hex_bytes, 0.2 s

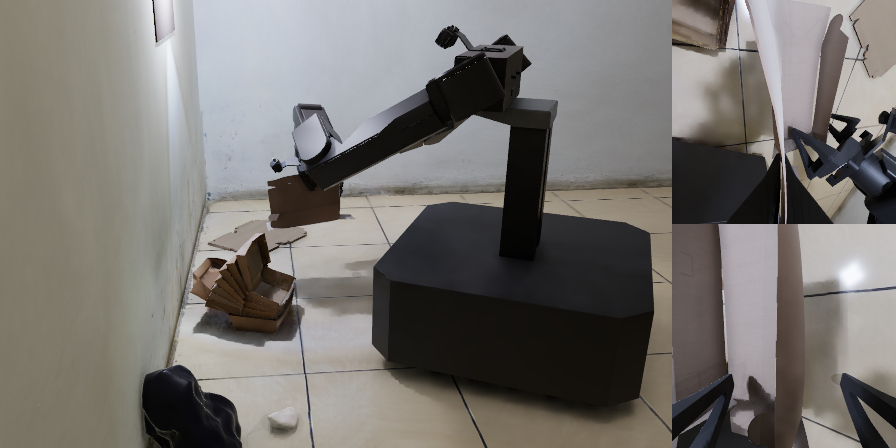R -29 683 1974, -19 84 -51, -8 51 86, 95. L -68 571 1870, 7 95 30, -21 -28 94, 1. Camera 903, 0 34 94, 100 0 0

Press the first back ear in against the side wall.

7C57F77DE800800800094800800800800800800FEF
